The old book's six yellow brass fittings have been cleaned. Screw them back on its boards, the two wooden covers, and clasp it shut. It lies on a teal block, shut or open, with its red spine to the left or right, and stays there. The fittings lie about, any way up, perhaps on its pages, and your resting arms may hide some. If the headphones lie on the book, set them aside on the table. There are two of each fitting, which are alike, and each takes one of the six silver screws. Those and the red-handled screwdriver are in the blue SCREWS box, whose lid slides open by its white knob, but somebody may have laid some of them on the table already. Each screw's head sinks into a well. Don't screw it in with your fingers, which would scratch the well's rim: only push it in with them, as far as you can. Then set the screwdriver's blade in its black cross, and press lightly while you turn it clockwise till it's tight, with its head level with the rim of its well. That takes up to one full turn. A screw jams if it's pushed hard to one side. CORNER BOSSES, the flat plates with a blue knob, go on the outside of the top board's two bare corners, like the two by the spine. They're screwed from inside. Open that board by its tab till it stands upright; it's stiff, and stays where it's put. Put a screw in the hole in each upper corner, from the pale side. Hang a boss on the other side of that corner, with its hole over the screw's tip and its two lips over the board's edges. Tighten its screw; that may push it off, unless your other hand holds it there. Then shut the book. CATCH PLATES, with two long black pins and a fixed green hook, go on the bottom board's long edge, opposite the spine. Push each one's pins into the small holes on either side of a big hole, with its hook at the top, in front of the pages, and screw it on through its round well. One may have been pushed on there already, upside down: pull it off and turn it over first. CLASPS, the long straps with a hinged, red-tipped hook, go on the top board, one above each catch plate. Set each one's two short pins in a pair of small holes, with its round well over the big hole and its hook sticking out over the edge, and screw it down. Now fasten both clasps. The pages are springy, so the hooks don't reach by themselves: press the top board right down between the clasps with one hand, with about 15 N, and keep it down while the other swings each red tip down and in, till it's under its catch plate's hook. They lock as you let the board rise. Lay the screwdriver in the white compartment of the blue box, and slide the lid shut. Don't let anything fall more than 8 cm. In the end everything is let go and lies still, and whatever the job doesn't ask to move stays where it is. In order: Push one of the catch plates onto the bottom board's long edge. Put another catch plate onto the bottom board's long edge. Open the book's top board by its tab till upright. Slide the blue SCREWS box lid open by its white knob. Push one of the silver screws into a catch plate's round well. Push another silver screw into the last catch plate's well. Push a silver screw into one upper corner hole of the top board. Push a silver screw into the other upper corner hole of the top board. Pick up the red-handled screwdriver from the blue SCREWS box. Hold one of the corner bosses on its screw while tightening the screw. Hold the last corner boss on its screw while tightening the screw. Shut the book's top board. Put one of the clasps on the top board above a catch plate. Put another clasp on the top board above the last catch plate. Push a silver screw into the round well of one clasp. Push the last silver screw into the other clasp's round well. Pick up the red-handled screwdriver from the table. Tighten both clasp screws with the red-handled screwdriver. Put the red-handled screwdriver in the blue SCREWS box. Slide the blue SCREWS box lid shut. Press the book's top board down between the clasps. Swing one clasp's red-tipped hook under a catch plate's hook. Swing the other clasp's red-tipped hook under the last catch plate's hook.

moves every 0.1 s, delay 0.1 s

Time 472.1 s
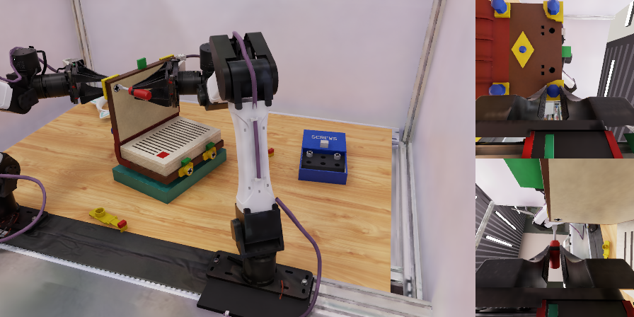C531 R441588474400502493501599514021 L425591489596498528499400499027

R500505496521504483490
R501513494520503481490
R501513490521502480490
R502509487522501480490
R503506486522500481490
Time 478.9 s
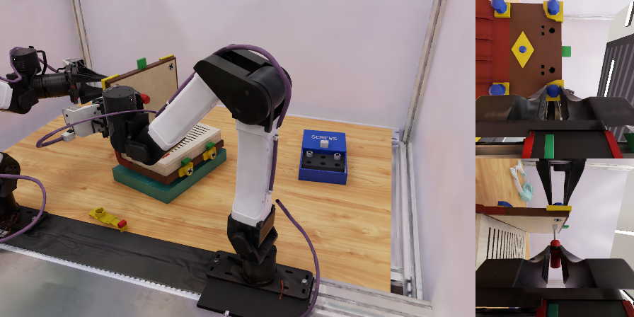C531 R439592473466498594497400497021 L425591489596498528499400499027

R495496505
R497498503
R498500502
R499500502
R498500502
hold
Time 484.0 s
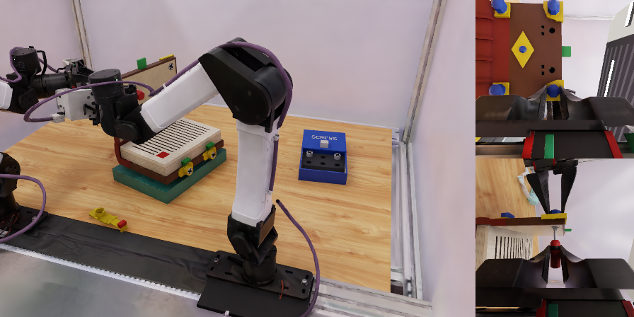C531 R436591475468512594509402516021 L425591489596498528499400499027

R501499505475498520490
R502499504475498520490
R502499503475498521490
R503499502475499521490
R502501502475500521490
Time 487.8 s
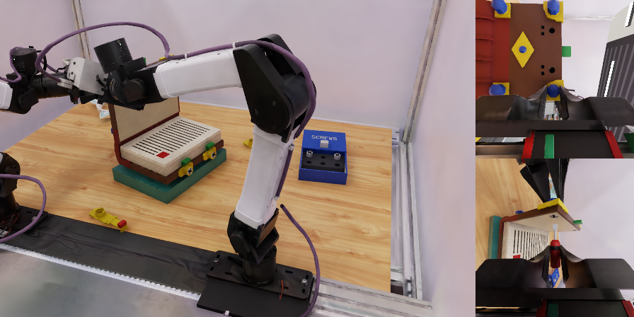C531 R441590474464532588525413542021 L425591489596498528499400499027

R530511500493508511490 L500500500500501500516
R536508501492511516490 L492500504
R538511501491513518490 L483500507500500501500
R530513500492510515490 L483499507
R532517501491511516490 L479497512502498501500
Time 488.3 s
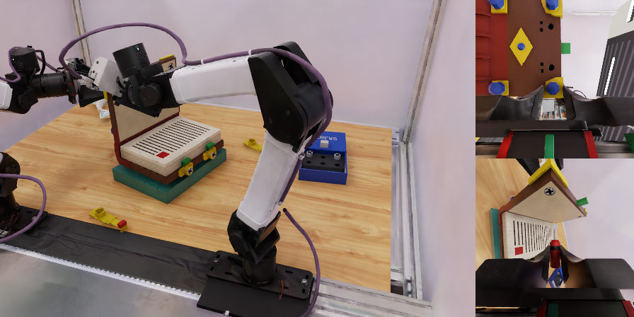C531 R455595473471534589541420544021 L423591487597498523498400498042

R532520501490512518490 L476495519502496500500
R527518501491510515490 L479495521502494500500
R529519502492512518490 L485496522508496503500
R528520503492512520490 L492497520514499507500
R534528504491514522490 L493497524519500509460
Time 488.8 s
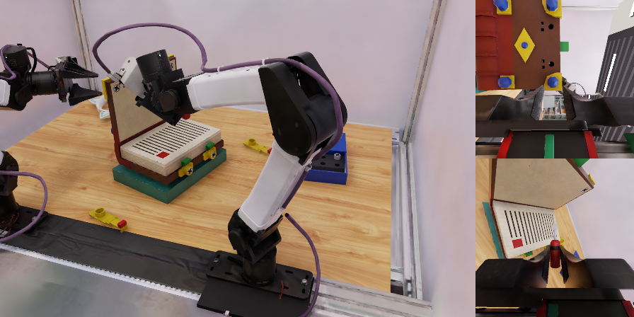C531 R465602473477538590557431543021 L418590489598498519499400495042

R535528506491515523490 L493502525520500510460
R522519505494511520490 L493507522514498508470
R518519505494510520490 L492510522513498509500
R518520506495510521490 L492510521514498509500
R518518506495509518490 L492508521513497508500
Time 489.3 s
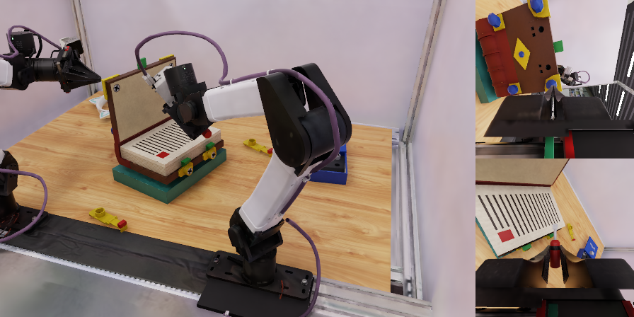C531 R479614474487544589577449537021 L418588492600503509506405470000

R520522506495510518490 L492509520513497509500
R517523507495510518490 L492512519513497509500
R517525507495509518490 L492510519512497509500
R520528507494510518490 L492513519513498511500
R520530508494511519490 L493514518513498512500
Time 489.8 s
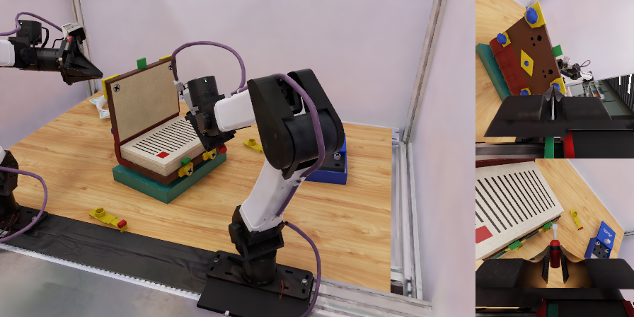C531 R490625475493550586589465528021 L418587497600508505510413452000

R517526507495509518490 L493515516512498512500
R518528507495510518490 L493517514512498512500
R518528508496510519490 L493517513512498513500
R517525508496509517490 L493516514512498513500
R519527508496509518490 L494515513513499514500
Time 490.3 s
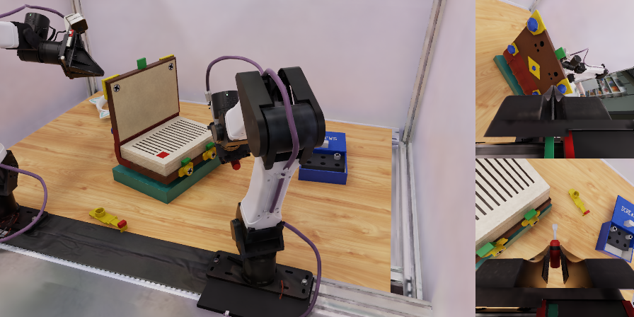C531 R500638476498557582597482515021 L418587501599514503513424436000

R519527508497509518490 L495516512513500515500
R519526508497509518490 L495516511512500514500
R510523506499506513490 L496516511514500515500
R500516506501502509490 L496517511516501517500
R494506506504500506490 L499515512519502518500
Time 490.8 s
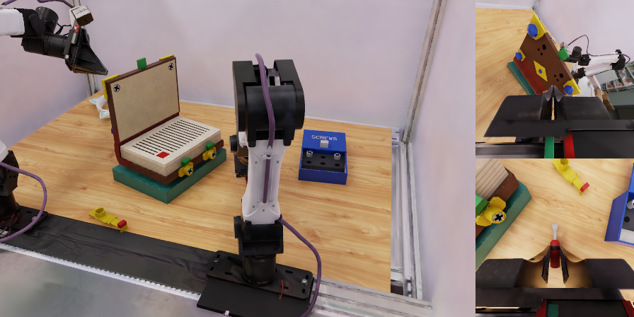C531 R508649476499563578600495504021 L420588503597523500515439422000

R495501506504500504490 L500514514520503519500
R496497506504500504490 L502516513521502519500
R497496506503500503490 L502516513521502519500
R498498504501500503490 L506515514522502519500
R498500503500500503490 L508513517523502518500
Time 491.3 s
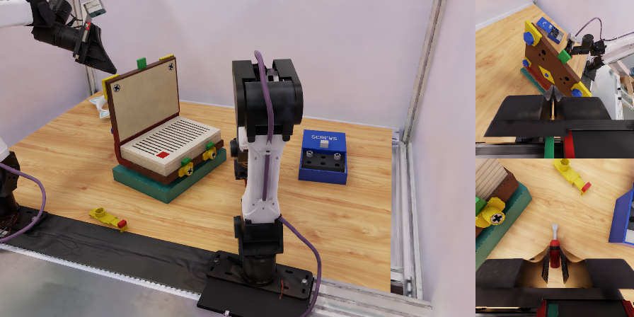C531 R507650477499560580600496504021 L426588505593535499512465407000

R498500502 L512512517524501518500
R498499502 L513513517524501518500
R498498503 L517511518525500518500
R499497503 L521509520526500517500
R500497503 L514510516519496514500
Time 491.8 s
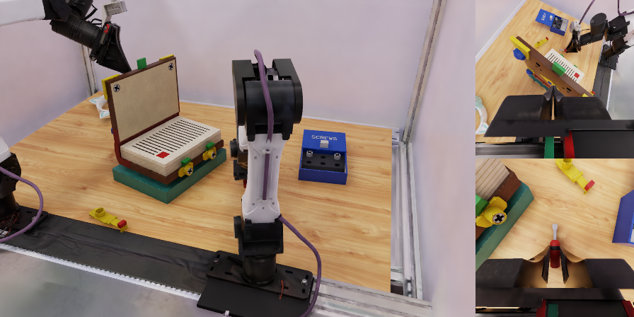C531 R506650477497561579600499505021 L437589503588548498503491400000

R501497503 L505513513511493511500
R501497503 L500511511506492508500
R501497503 L502509506504493506500
R501497503 L510508499502494508500
R501498502 L518506492500494510500
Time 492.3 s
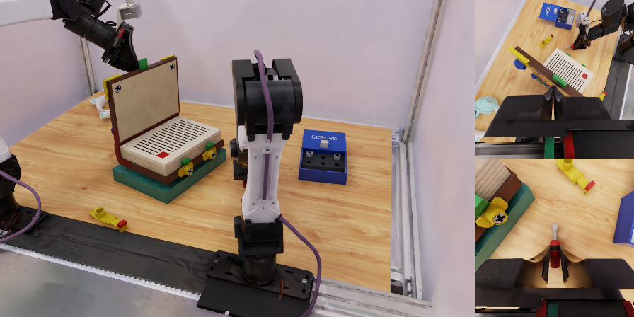C531 R506650477497561579600499505021 L441590504584554505505501400000

L524507488499495511500
L525508487498494511500
L523511488497494511500
L522512489498493511500
L521515490498493511500
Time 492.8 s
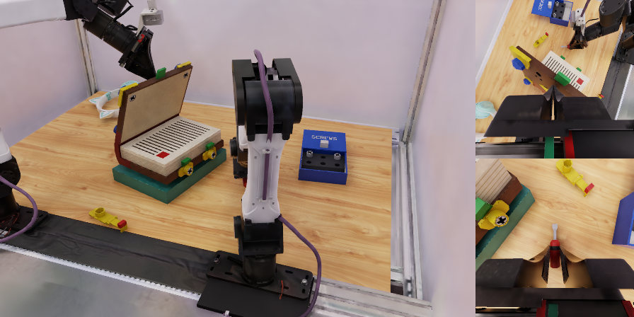C531 R506649478497560580600499505021 L452592496579561503503502400000

L521518491499493512500
L519522493499492512500
L518525495499492512500
L516527497500492512500
L516528500501492511500
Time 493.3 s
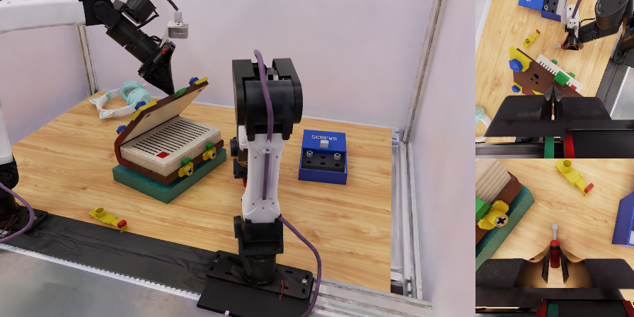C531 R506649478497560580600499505021 L464599488571570501502499400000

L515531502502492511500
L514532504502492511500
L511534506502492511500
L509535508503492511500
L504526512504492509500
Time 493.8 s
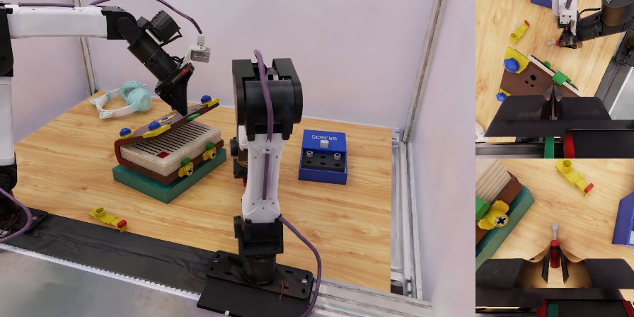C531 R506649478497560580600499505021 L471609482564577499502497400000

L500524514504492509500
L497523516504492508500
L496523516504492508500
L495523516504493508500
L494522516504493508500
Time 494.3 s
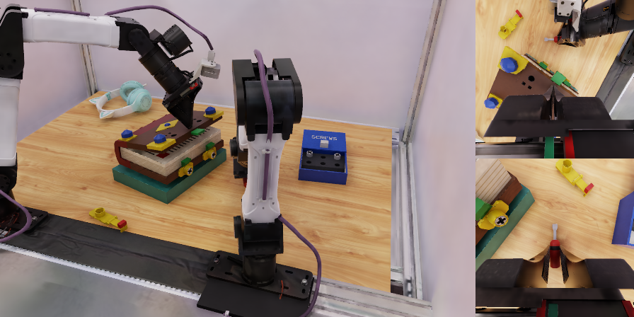C531 R506649478497560580600499505021 L473617481559581499503496400000

L493521517504493508500
L492520517505493507500
L491520517505494508500
L491518517505494507500
L488519516504494508500
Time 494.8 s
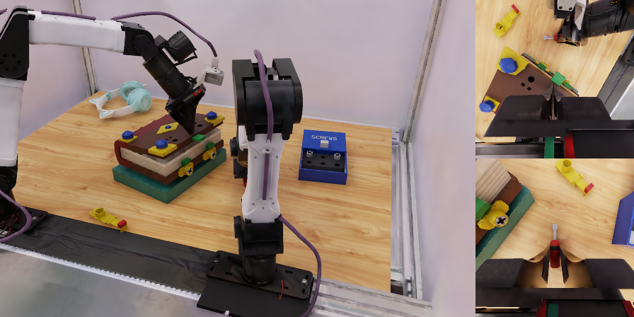C531 R506649478497560580600499505021 L474620480557582498503496400000

L486520515504494509500
L486518515505494509500
L486517515505494509500
L486517515504494508500
L486517515504494508500
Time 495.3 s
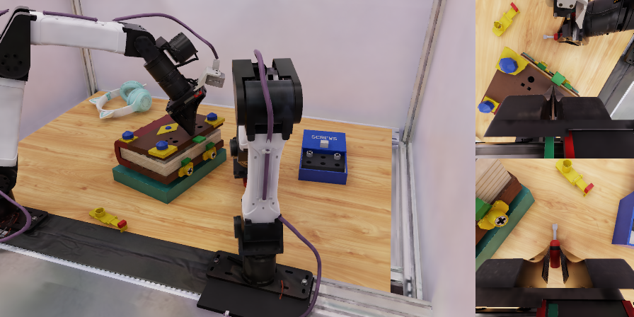C531 R506649478497560580600499505021 L474621480556583499504496400000

L486517515504494508500
L486517515504494508500
L486516514503495508500
L487513513503495507500
L490508510502496505500
L492504506502498503500
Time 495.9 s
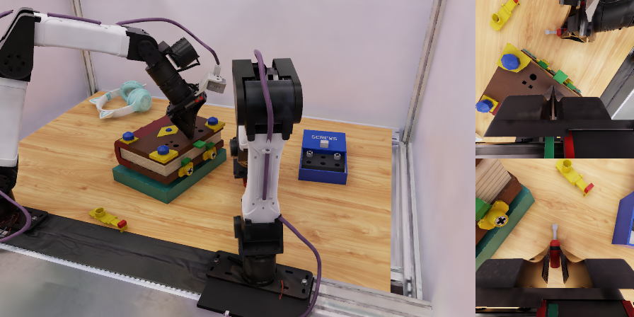C531 R506649478497560580600499505021 L473624481553585501505498400000

L492504506502498503500
R501502500 L492494506502498502500
R501503500 L492487507502498502500
R501503500 L492481507503498501500
R501502500501499500490 L492477507503498501500
R500501501 L496473505
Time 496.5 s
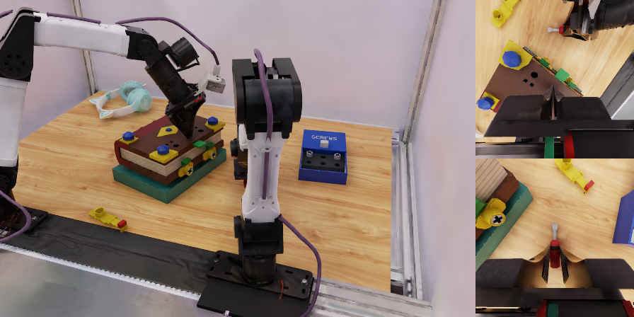C531 R507651477497561579600499504021 L472624482551586503507499400000

R500501501 L500470504501500497500
R499502499 L505470502501501494500
R499504499 L505471501500501494500
R499506498 L504472499500501495500
R499508498 L503470499500502496500
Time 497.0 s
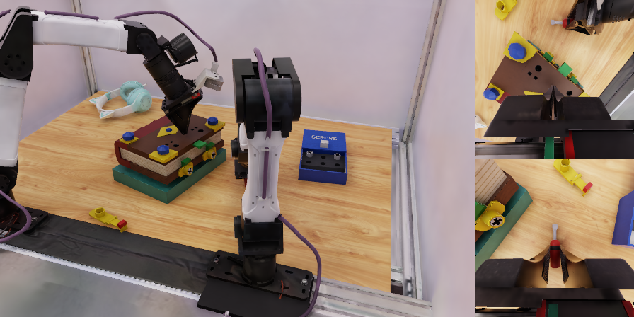C531 R507651478497560580600500504021 L469622483547588505509500400000

R498507497 L504470499500502496500
R499504498 L505474499500502495500
R498502498 L505479499500502496500
R498502498 L506483499500502495500
R499503498 L507482499500502495500
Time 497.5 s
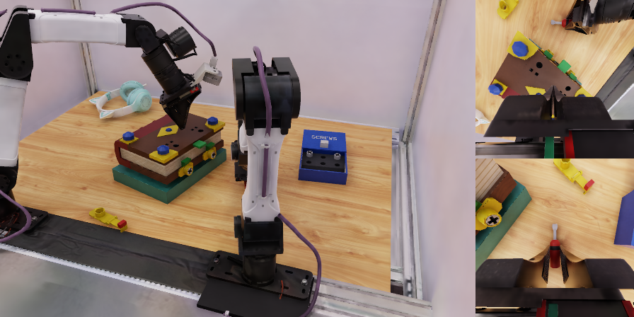C531 R507652478497560580600500504021 L468618483546589505510500400000

R499503498 L508482500500502494500
R499503498 L508482500500502494500
R499502498 L508484500500502494500
R499502498 L506488499500502496500
R499502498 L503493498499502497500
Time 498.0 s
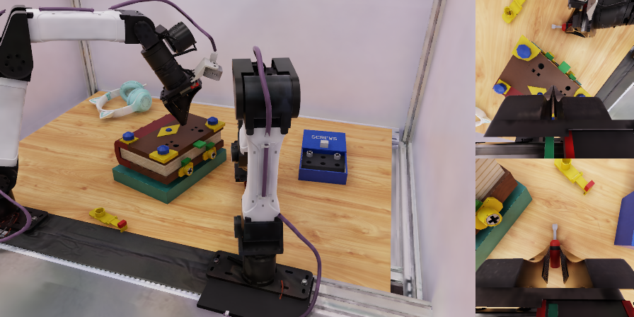C531 R507652478497559580600499505021 L469615484548587505509501400000

R499502498 L502495497
R499502498 L501498498
R499502498 L500498499
R499502498 L500498499
R499502498
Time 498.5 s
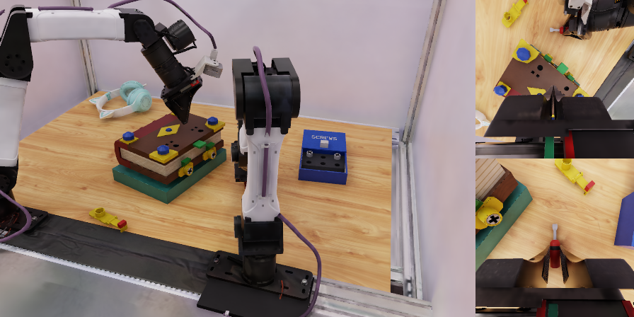C531 R507652478497559580600499505021 L470614483550587504508500400000

R499502498
R500502498
R500502498
R499502498
R499502498
R500502498
R500502498
R500502498
R500502498
R500502498
R500502498
R500502498
R500502498
R500502498
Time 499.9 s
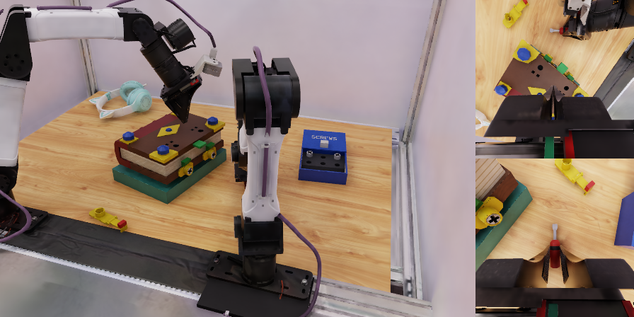C531 R507652478497559581600499505021 L470614483550586504508500400000

R500502498
R500501499499500500514 L489498491500494500540
R500502498499501500513 L478494482500489500540
R499502498499500500512 L469491476500484499537
R502495497 L469492472501482498506
R503490494 L472498472501480498500
R503487492 L474507476500480499500
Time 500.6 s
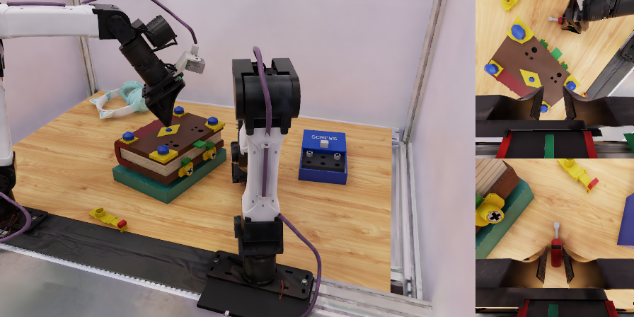C531 R506653476495561579600500506032 L458610473551586510521499402042

R502483493 L475515478500479500500
R501479498503501499500 L475519479500478500500
R501477502505501499500 L475520478501478500500
R501479506505502499500 L475522479501478500500
R501483509506502499500 L476524480501477499500
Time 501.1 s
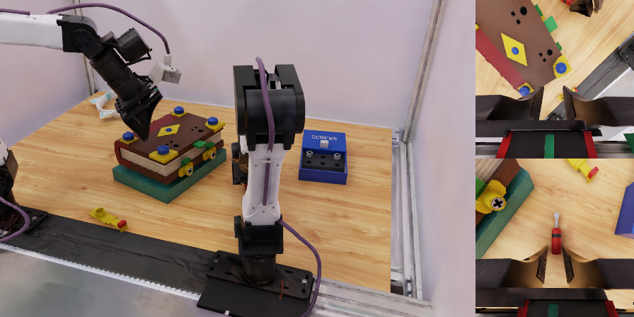C531 R507650471495564577600500506032 L446614462547586519540498408042

R501484511506502499500 L476526482501477499500
R501483513507502499500 L476529482501478499500
R501482514508501499500 L477530483502478499500
R501481515508501499500 L478531483502478499500
R501481515509501499500 L477531484502478500500
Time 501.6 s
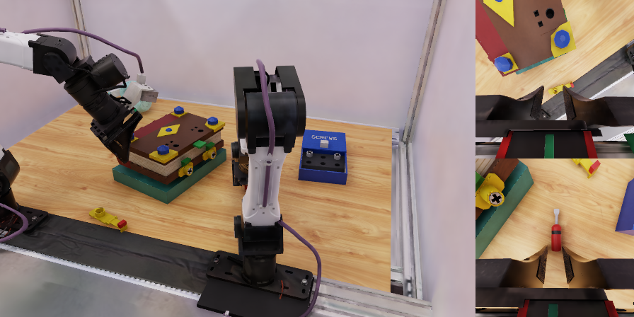C531 R507651470495566575600500506032 L435624452542587527558497418042

R501483515508501499500 L475531485502478501500
R500485513507501500500 L474532487503478501500
R500489510505501500500 L480525493503482501500
R500493506 L480524494504483502500
R500497503 L481521496504484502500
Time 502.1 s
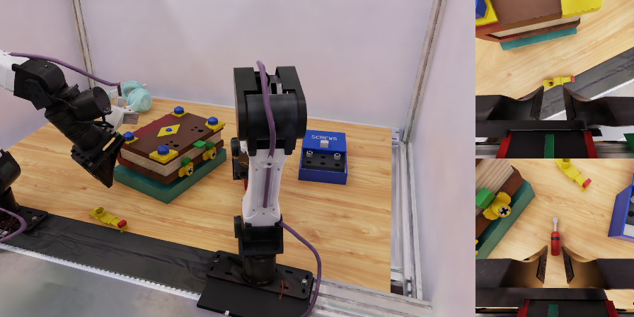C531 R507647474497560580600499505032 L427633444537587533571496430042

L479523495504485502500
L479522497504486503500
L481519500505488503500
L483516502505489504500
L484514504506491504500
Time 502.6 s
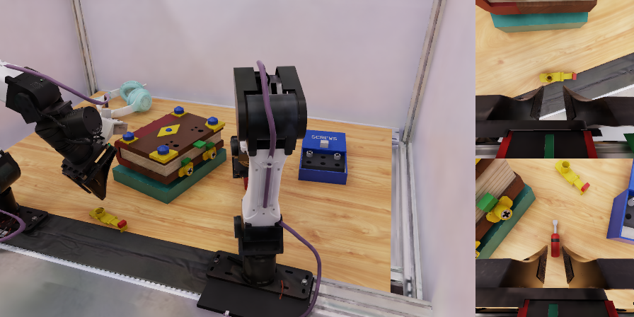C531 R507646474497560580600499505032 L423638439535587535579493439042

L488514507506493504500
L491515509506495505500
L494515510506497505500
L498516509506498504500
L499515509506498504500
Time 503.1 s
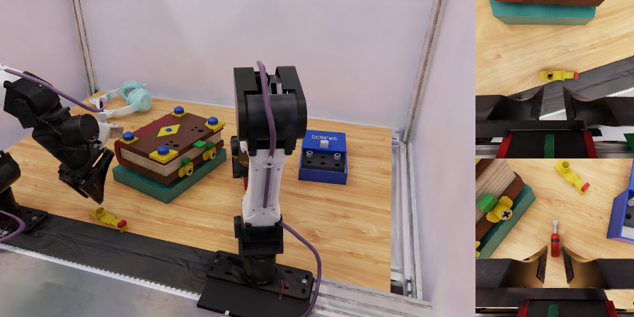C531 R507646474497560580600499505032 L422639439533587536581493442042

L498513509506498504500
L497510509506498504500
L495509509506498504500
L495509509506498504500
L494510509506498504500
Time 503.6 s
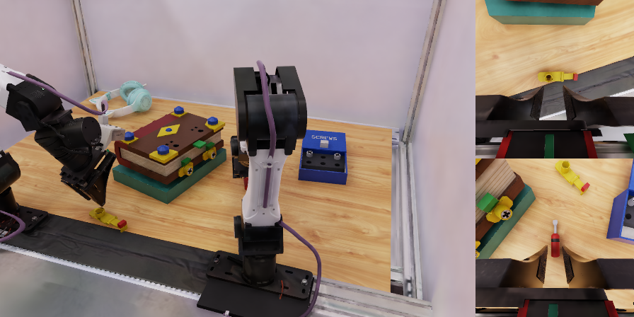C531 R507646474497560580600499505032 L423641439534587536581493442042

L495509509506498504500
L496505506504499502500
L499501504
hold
hold
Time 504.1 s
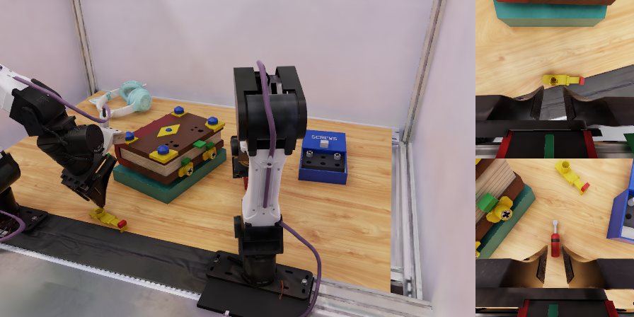C531 R507646474497560580600499505032 L421643441530586542582499443042

hold
hold
L502507500498500501500
L503513501
L503517501497501502500
L502515500497502503500
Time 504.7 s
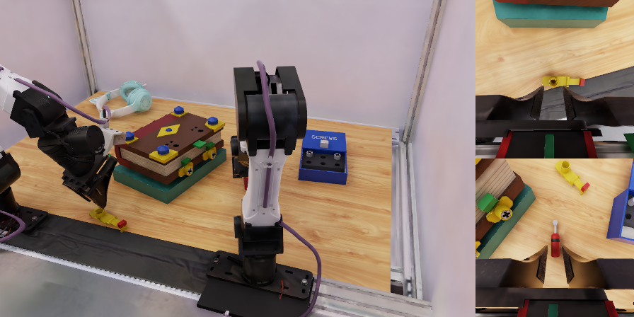C531 R507646474497560580600499505032 L422646442529586542583499444042

L503513499497503502500
L504511497497503501500
L503513497498503501500
L502513497498503502500
L502513497498503502500
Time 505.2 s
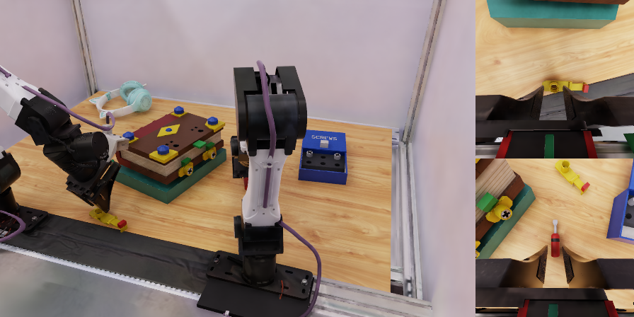C531 R507647474497560580600499505032 L422649443529586543583500444042

L502512498498502502500
L502509498498502501500
L501507498498502501500
L501504497498502501500
L501503497498502502500
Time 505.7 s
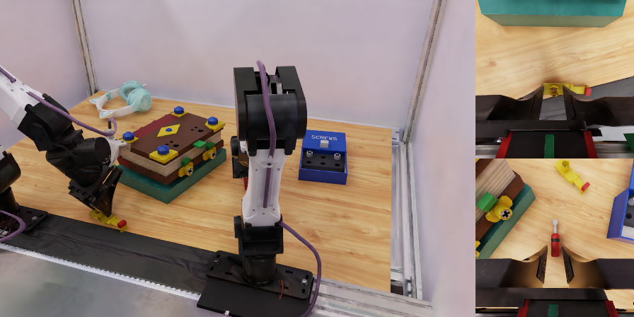C531 R507647474497560580600499505032 L423652444529585543583500444042

L500503497498502502500
L500503497498502502500
L500503497498502502500
L500503497498502502500
L500503497498501501500
L500503497497501501500
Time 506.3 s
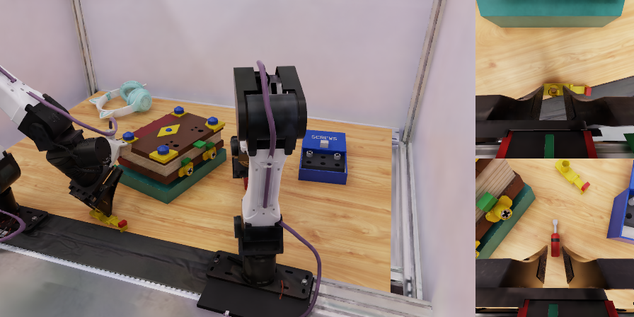C531 R507647474497560580600499505032 L423652444530585543582500442042

L499503497
L499503497
L499503496
L501491496499499499500
L503479495500499497500
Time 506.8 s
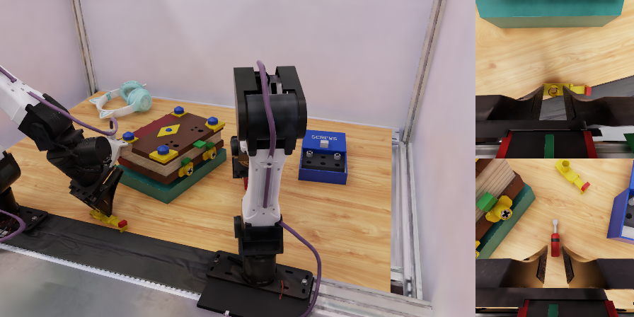C531 R507647474497560580600499505032 L423652444530586542581500442042

L500477494499499499500
L497476494498499501500
L497482495
L496488495
L497491495
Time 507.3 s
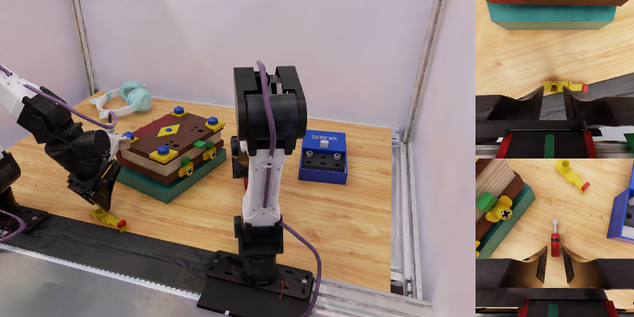C531 R507647474497560580600499505032 L422648444528586543582502443042

L500491494
L502490494498500498500
L503490494498500498500
L504491495498500498500
L503494497
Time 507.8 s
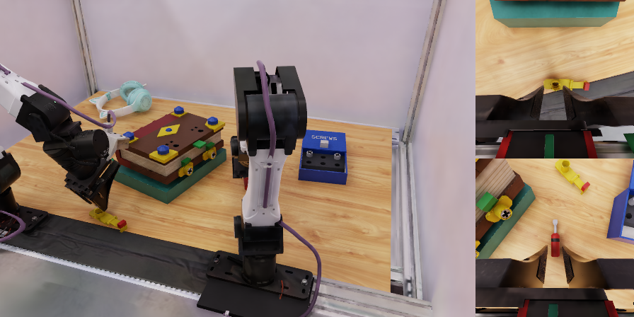C531 R507647474497560580600499505032 L422646443528586542582501443042

L500498498
hold
hold
hold
hold
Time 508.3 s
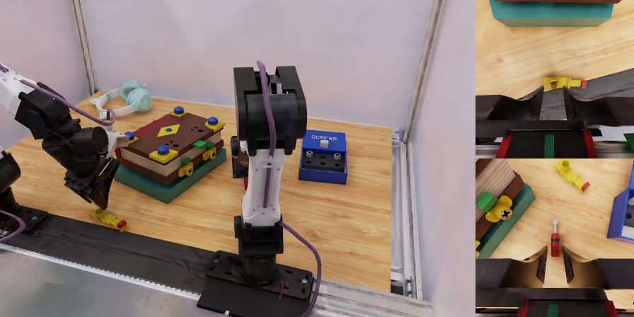C531 R507647474497560580600499505032 L422646442528587541582501443042

hold
L499507501501501501500
L498513502502502502500
L497515502502503503500
L497518503502502503500
L495520504502502504500
L495518504502501503500
L496517504502501503500
L496517505502501502500
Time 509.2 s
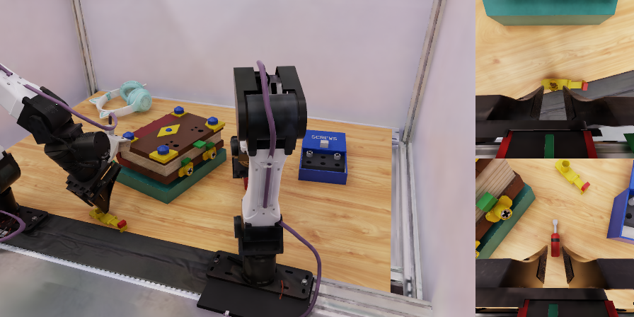C531 R507647474497560580600499505032 L423648442528587541582501442042

L495517505502501503500
L497515505501501502500
L501511504501501501500
L501510503
L499510502
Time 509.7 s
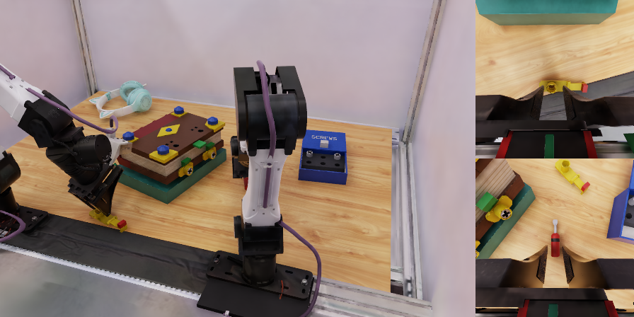C531 R507647474497560580600499505032 L424650442529586541581500442042

L497510503
L496509504
L496509504
L496509504
L495509503
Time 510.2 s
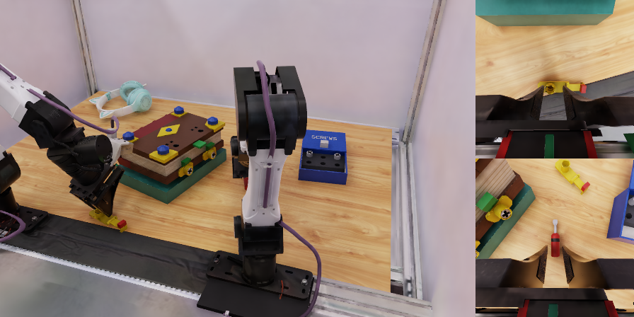C531 R507647474497560580600499505032 L424651442530586541581500441042

L495507503
L498503502
L498502502
L497503501
L497503501
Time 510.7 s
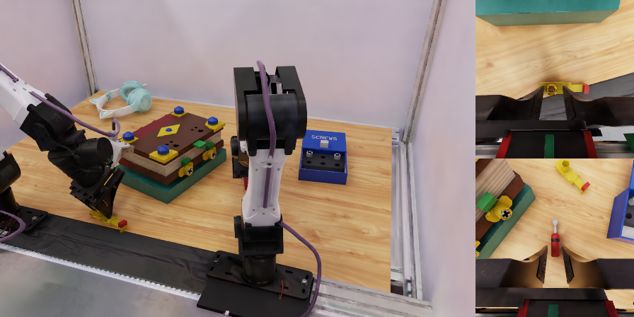C531 R507647474497560580600499505032 L424652442529586541580501441042

L497503501
L497503501
L497503501500499501460
L497503501500499500460
L496502501500499501470
L496503501500499501477
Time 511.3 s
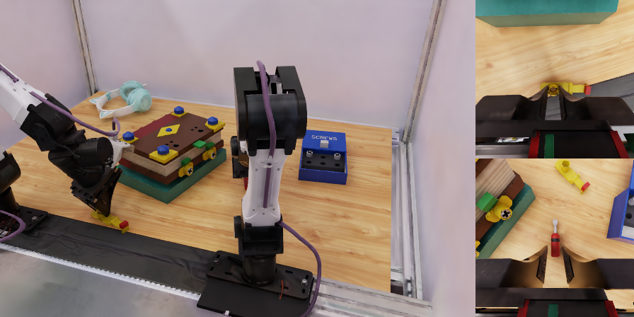C531 R507647474497560580600499505032 L424652442530586541580500441023

L495503501500499501477
L495503501500499501477
L498487501
L500472500500499499490
L510457504499499500490
L524443507498499499490
L533436513
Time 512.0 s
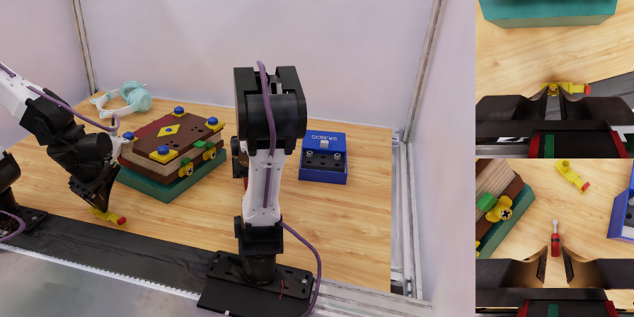C531 R507647474497560580600499505032 L425647443528587541581501441023

L529437517
L520443522499502504490
L516444525499502505490
L516445529499503504490
L517447531499503503490
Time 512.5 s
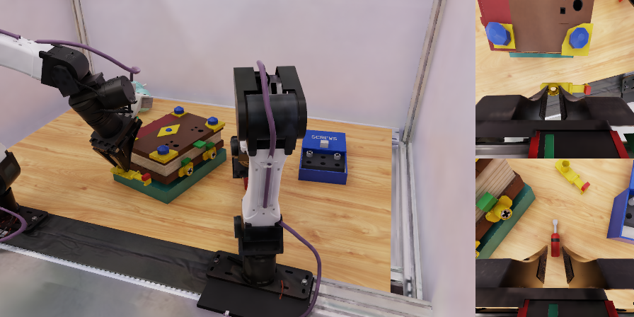C531 R507647474497560580600499505032 L439622453530586541583498444023

L519457530500504503490
L521465529500504503490
L520473523500504502490
L525480522499504500490
L530482521500503498490
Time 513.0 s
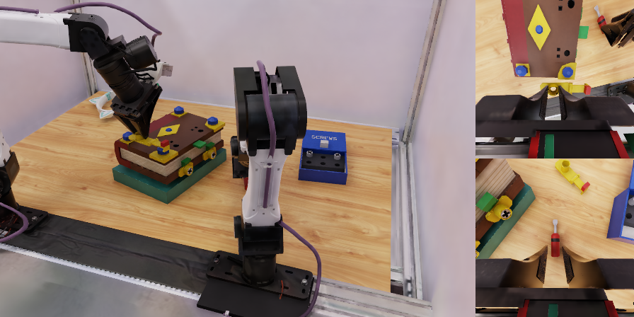C531 R507647474497560580600499505032 L448612466528587541583500444023

L536484521500503496490
L539489519501502496490
L537492515501502496490
L535493512501502495490
L531491510501502494490
